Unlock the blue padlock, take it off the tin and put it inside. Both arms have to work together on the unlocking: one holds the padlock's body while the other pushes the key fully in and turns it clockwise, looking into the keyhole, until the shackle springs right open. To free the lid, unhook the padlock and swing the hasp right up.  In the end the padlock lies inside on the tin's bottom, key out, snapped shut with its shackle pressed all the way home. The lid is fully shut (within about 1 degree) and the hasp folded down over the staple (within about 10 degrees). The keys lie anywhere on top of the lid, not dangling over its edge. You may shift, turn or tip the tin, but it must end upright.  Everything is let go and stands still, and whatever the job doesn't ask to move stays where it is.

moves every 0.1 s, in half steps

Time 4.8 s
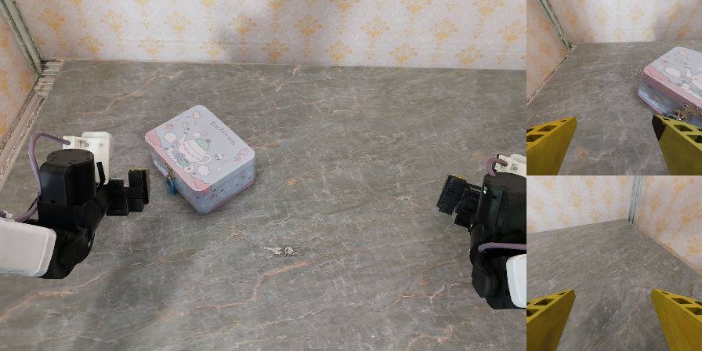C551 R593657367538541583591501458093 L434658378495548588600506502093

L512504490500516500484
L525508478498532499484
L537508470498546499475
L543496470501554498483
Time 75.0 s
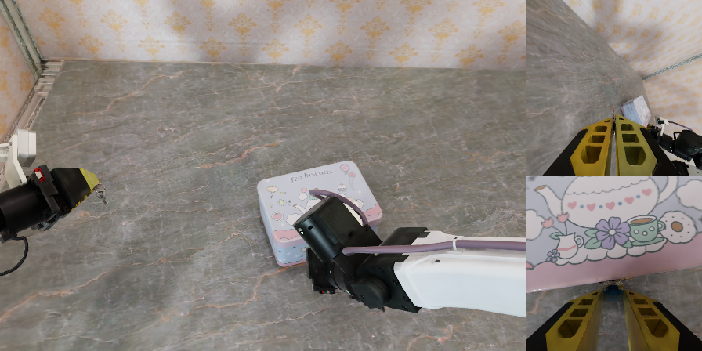C551 R525668341489585552599506511023 L438639359563535570561422484001

R498466486462498512490 L529498491501498496500
R502474479463498509490 L557498483502496493500
R502480472465496509490 L577492479503494491500
R504488472470496505490 L551478495508488493500
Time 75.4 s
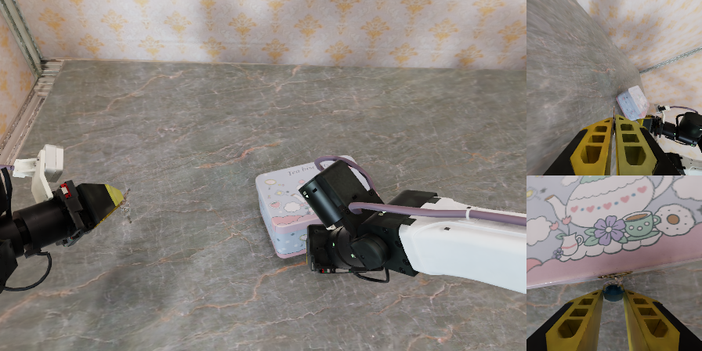C551 R524664342484590541599513509023 L449642354567535565558420484001

R503488474470496505490 L542470506510482491500
R501488477470496505490 L548472506509478489500
R501484481469496507490 L565474499509480489500
R502494479472496504490 L542470506511478488500
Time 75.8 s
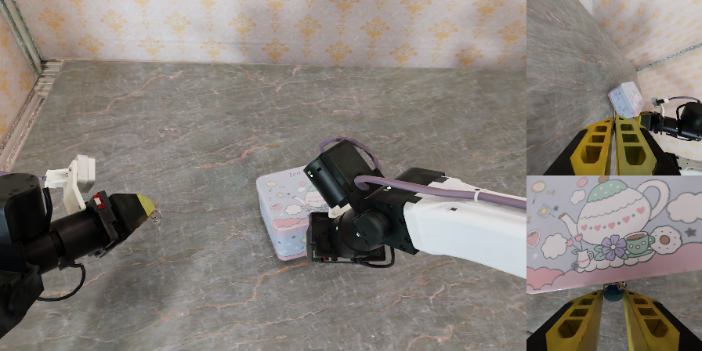C551 R524660342481592533598518507023 L461642349569534564555418484001

R501498477470496503490 L534466509513474488500
R501498475466494504490 L539466505512472486500
R499494477464496507490 L556466493514474483500
R501496477470496505490 L533464505514474485500
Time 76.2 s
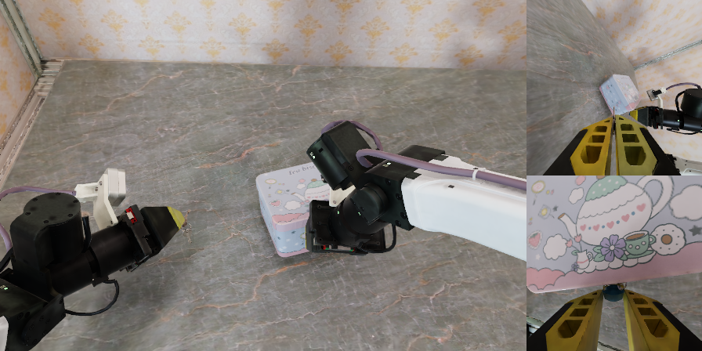C551 R523658343478594525598521505023 L472643344569532565554417485001

R501496475470494505490 L524464503514470483500
R500498473466494506490 L526466496513470481500
R499494475464494507490 L545474476511474482500
R501496475468494505490 L526474490509474483500
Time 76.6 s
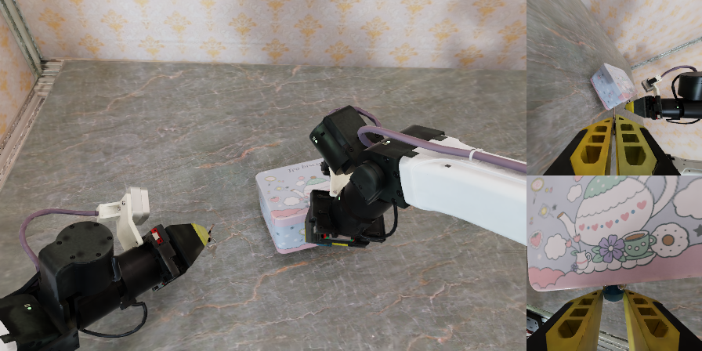C551 R523657344475595517597525503023 L481644338568530567552416485001

R500496473468494505490 L521470494511470480500
R500494471466494506490 L524466491512468478500
R498492473463496509490 L542472473512472478500
R500494473467496508490 L526468488510474478500
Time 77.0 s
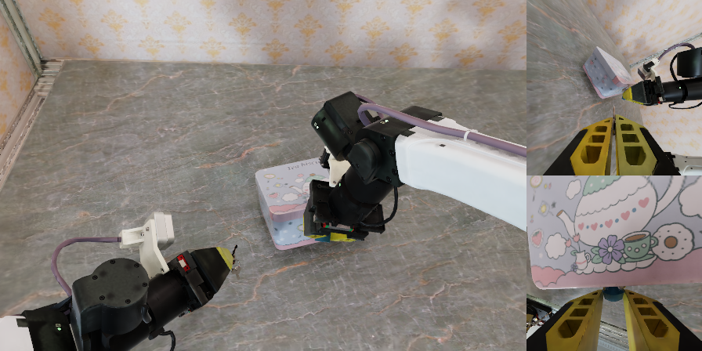C551 R522655345472596509596528501023 L489646330566529569552416485001

R500494471467496508490 L524462495509470474500
R499492469465494509490 L531458491510470470500
R498488471461494510490 L553464474508474470500
R499492469467496508490 L539450490509474468500
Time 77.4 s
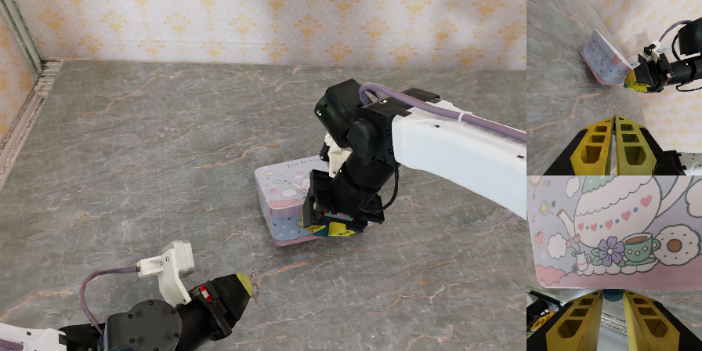C551 R521654347469595501595531498023 L495650323564528572553416485001

R499490469463496509490 L545446505508472464500
R498488467457496511490 L555458508508474464500
R497486470460496512490 L552470505506478471500
R498486467458496513490 L554476507504482472500
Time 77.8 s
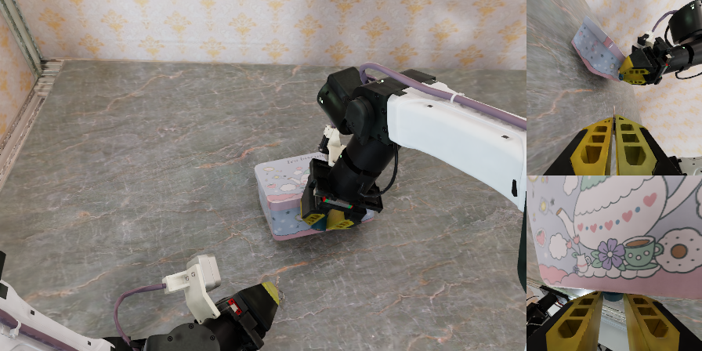C551 R521653348466594492594534495023 L504651322561523576550414486001

R499484461457496511490 L548472515503482470500
R497482463456496513490 L551482516504484472500
R499486461463496509490 L545484518503486476500
R502490458469498507490 L539478517503488476500
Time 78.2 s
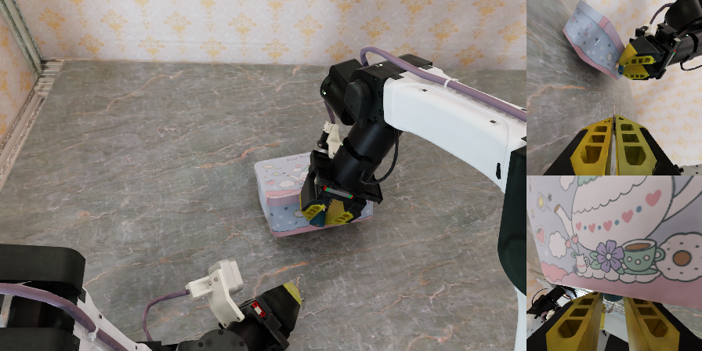C551 R520651349463591483593536493023 L511654323560520578546412486001

R501492456473498506490 L533472519501488477500
R502492458475498506490 L525474520502488480500
R500492460476498505490 L517476522501488483500
R501494462476498505490 L514478525502490485500
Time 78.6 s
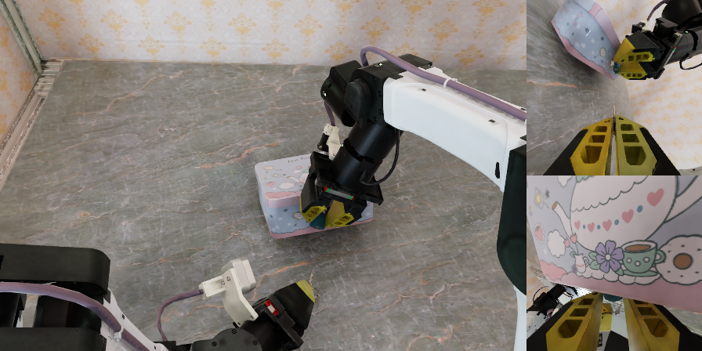C551 R520651348462590481592537492023 L515653324560517578543411486001

R502494466478498504490 L511478528502490487500
R503494470482500503490 L513480529500490487500
R503494476487500500490 L514480525501494489500
R504496484491500498490 L514480519501494489500
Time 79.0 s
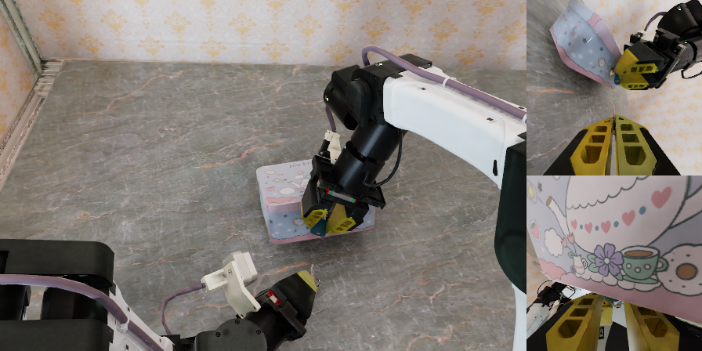C551 R520651345460588474592538490023 L515652327558516580542410487001

R502498491 L510486514502496491500
L511486509502496491500
L511486507502496491500
L511484507502496491500
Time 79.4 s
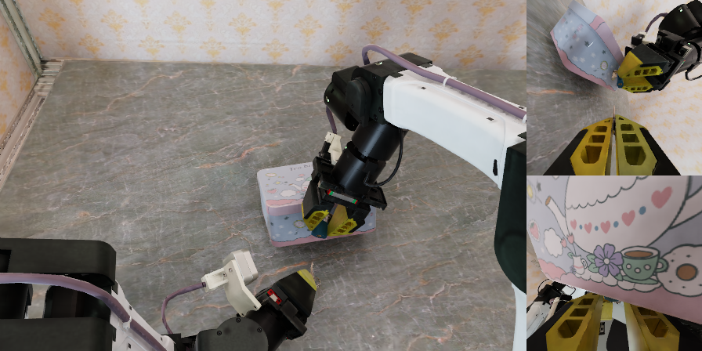C551 R520650344461588472592538489023 L515653327558516580542410487001

L511484507502496491500
L508484506502498491500
L502490506500498494500
L499494504
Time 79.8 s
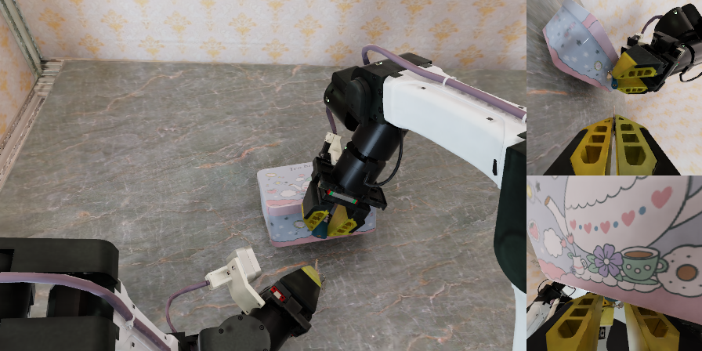C551 R520650344461588472592538489023 L517651328558514580539409487001

hold
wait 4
L502500512
L503500524
L504502522
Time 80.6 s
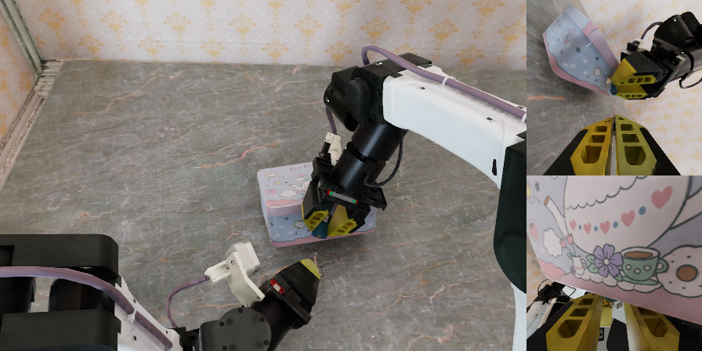C551 R520650344461588472592538489023 L516650331556513582538408488001

L507504517
L509504510501506502500
L510502512501506502500
L509502508501506502500
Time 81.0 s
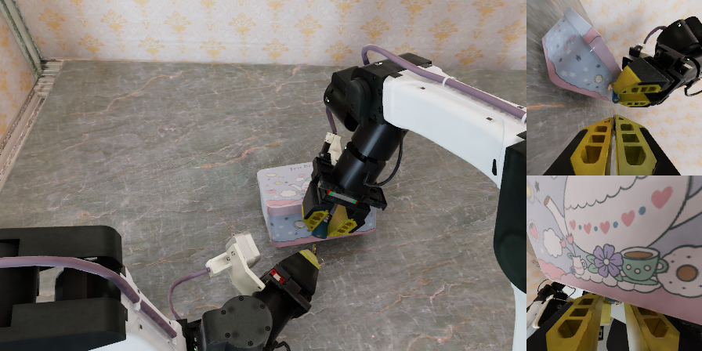C551 R520650344461588472592538489023 L516650334555513582538408489001

L511502507501506504500
L511502507501506504500
L511504509501506504500
L508504506502506506500
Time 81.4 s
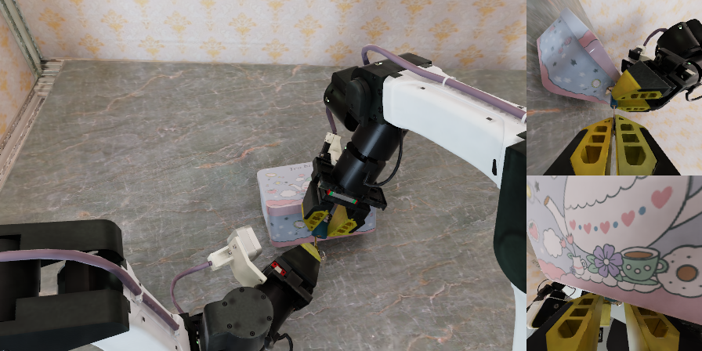C551 R520650344461588472592538489023 L517650336555512582537408489001

L508506500502506506500
L507504496502506506500
L507506496502506506500
L507506496502506506500
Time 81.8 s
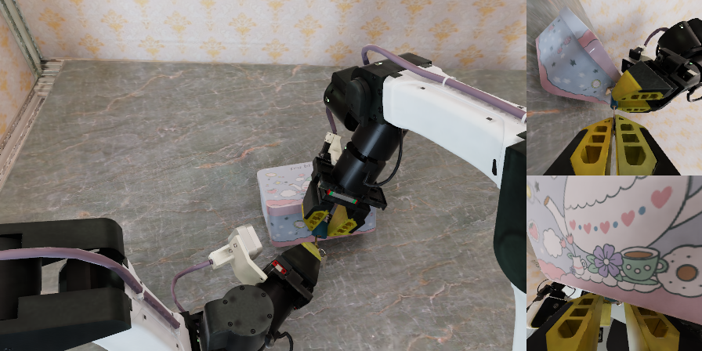C551 R520650344461588472592537489023 L517650336556512582537408489001

L507504496502506506500
L505504496501504504500
L503502497
hold
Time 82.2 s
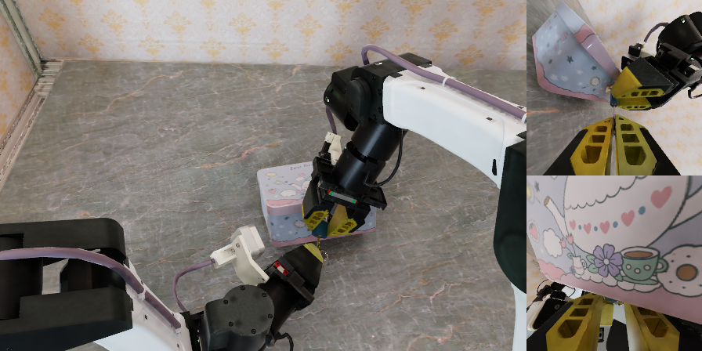C551 R520650344461588473592537489023 L518650336557513581538408488001

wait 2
L500502500
L499504502
L499504502
hold
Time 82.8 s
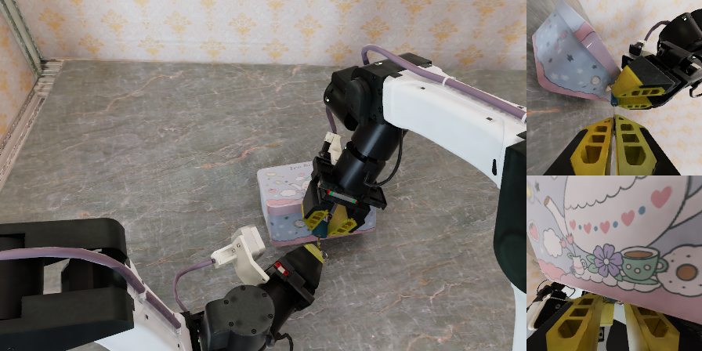C551 R520650344461588473592537489023 L518651336557513581538408488001

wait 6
L501498502
L501498504
L502498506
L502498506
L502498506
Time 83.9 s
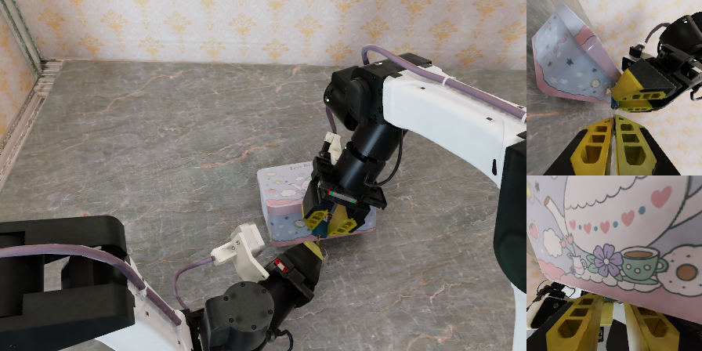C551 R520650344461588473592537489023 L518650337557513581538408488001

L502500506
L502500506
L502500506
L501500504
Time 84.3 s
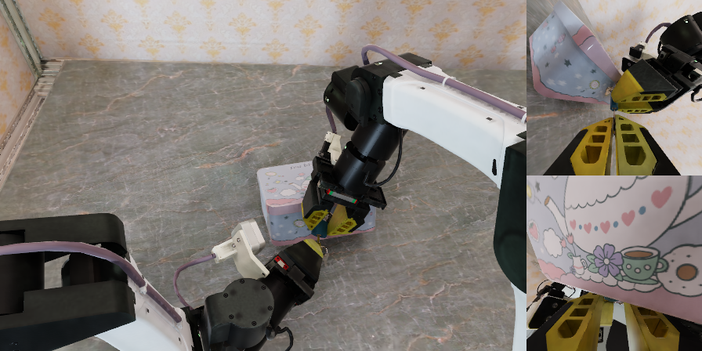C551 R520650344461588473592538489023 L518650338557513581537408488001

hold
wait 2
L502500506
L503500510
L502498514
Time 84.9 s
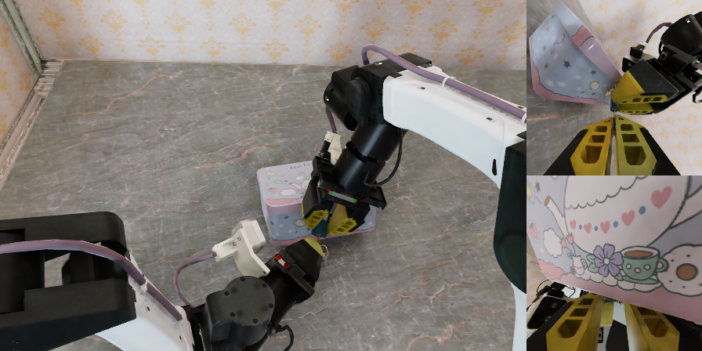C551 R520650344461588473592537489023 L518650339557513581538408488001

L503498516
R501498496 L503498518
R500498494 L503498518
R500498494 L505498515
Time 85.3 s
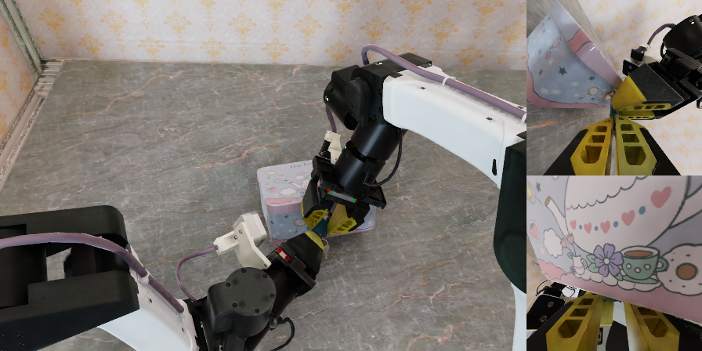C551 R520651345461588474592537490023 L519650341557513581538408488001

R500498494 L503496516
R500498494 L503496511
R500498492 L501498510
R500498492 L500496508
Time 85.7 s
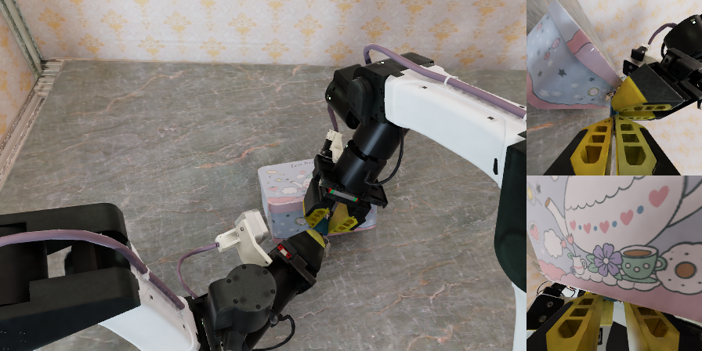C551 R521651345461588474592537489023 L519650342558514580538408488001

R498498492 L498496509
R498498492 L498496509
R498498492 L498496509
R498498492 L498496509
R498498492 L498496507
R497498490 L498496507
R497498490 L498496507
R497498490 L498496507502496514500
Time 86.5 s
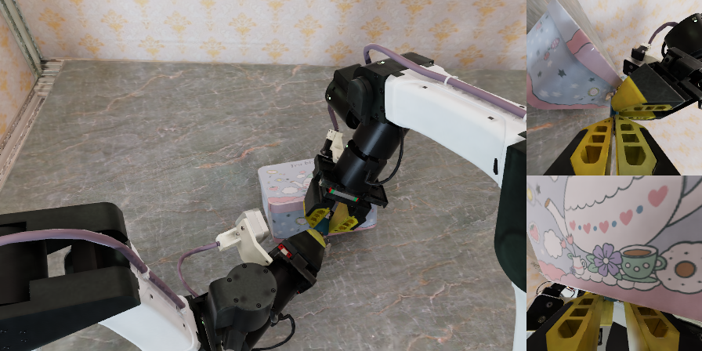C551 R521651345462589475592537489023 L520651342558514580539409488001

R497498490 L498496507504496528500
R495496491 L497496505505494538500
R492496488495500506490 L495494504508494546500
R490494486495498506490 L492494502508492548500
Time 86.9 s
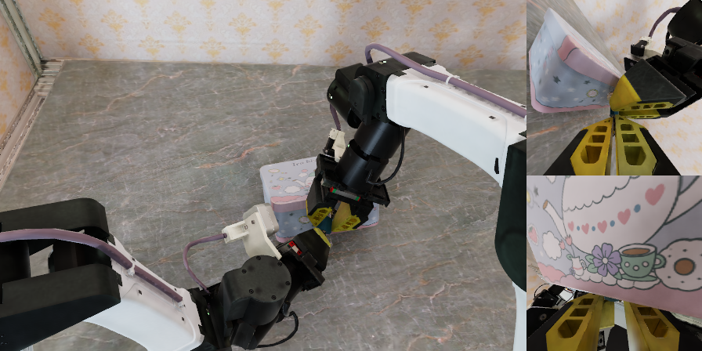C551 R522651346463590476593536489023 L521651343555521580553416486001

R489494485495498506490 L492494500509492550500
R488494483494498506490 L489492499509492550500
R487494483494498506490 L489492499509492550500
R487494483494498506490 L489492497509492550500
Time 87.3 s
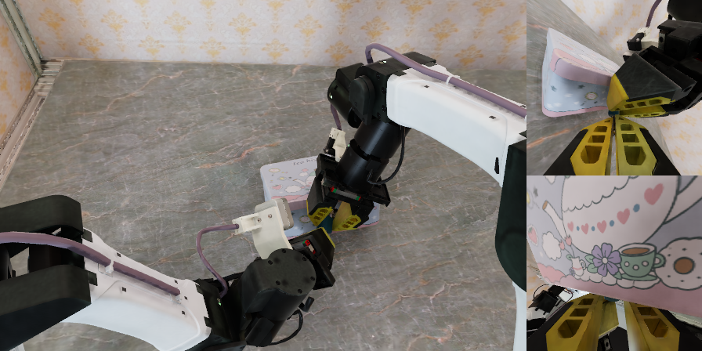C551 R522651346463590476593535489023 L521651343548530582571432484001

R487494483494498506490 L489492497511492551500
R486492481494498506490 L487492498511492551500
R486492481492498509490 L487492498511492551500
R484492482492498509490 L486492496509492550500
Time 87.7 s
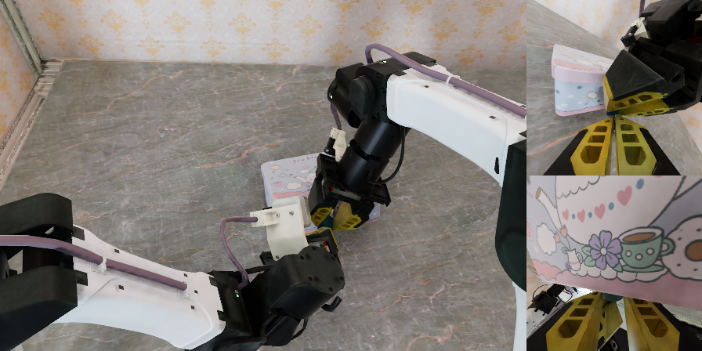C551 R523651347464590476593535489023 L522650343538537584586451483001

R484492482492498509490 L486492496511492549500
R484492482492498509490 L486492496511492549500
R487494483494498506490 L487494498513492548500
R489494485495498504490 L489494499510492534500
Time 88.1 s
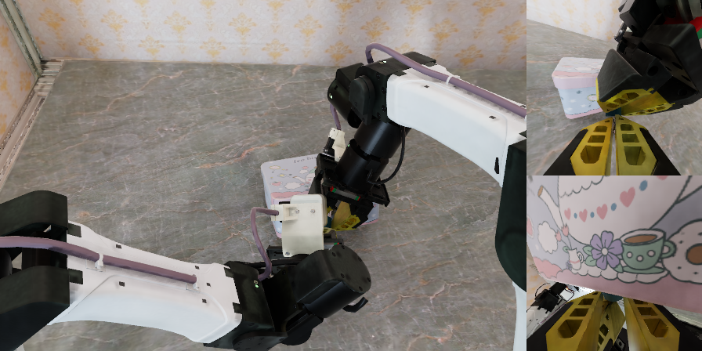C551 R522651346462589476593536489023 L521650343528543586595473482001

R491496484495498504490 L489496499508494520500
R491496484495498504490 L489496499507494510500
R492496486495498504490 L491496498508494506500
R492496486495498504490 L491496498507494504500
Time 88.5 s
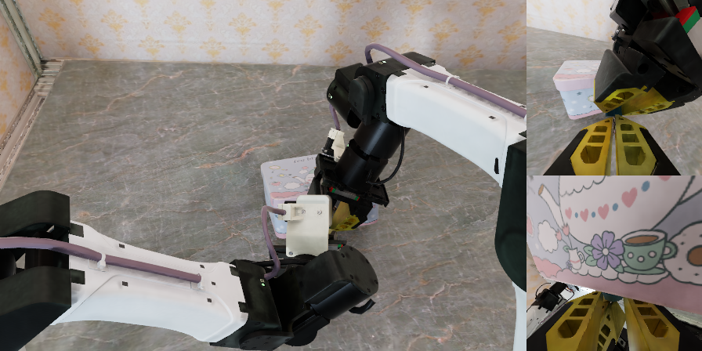C551 R522651346462589476592537489023 L521650343526543586596478482001

R493496485 L492496500507494502500
R494496487 L492496500507494502500
R494496487 L494496500507494502500
R494496487 L491496498504496486500
R494496487 L491496497501496470500
R494496487 L491496497499498454500
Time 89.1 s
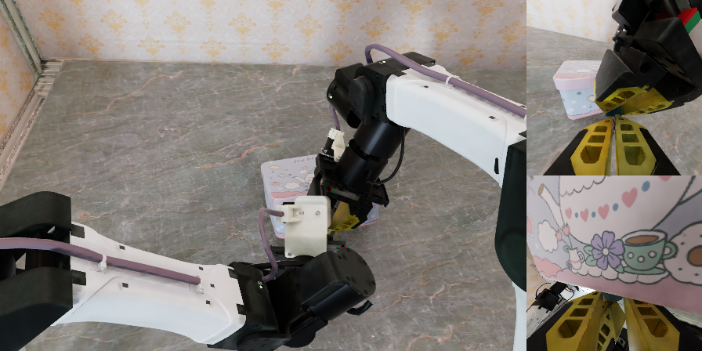C551 R522651346462589476592537489023 L521650343528541587595474482001

R493496485 L491496497494498445500
R494496487 L491496497492502440500
R497496489 L493496498490502438500
R497496489 L493496498489504436500
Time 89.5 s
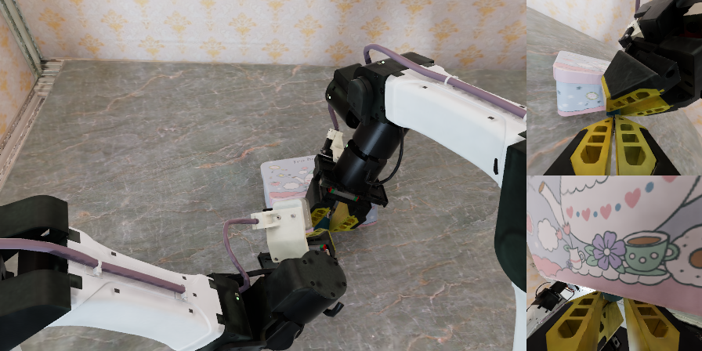C551 R521651346462589475592537489023 L520650342538535586586452482001

R497496489 L493496498489504436500
R497496489 L494496500488504435500
R497496489 L494496500488504435500
R497498490 L496496499488504435500
